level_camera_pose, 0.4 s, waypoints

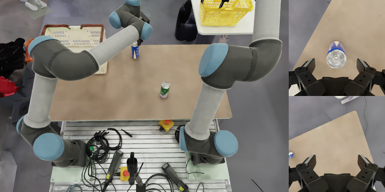R 354 622 833, -1 100 -1, 92 0 -38, 85. L -55 879 826, 0 100 0, 56 0 -83, 85. Camera 1045, 1 90 43, 100 -1 0
R589656458499600499592500462085 L486720456500600500556500417085

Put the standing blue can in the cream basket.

L486734456500600500556500417085
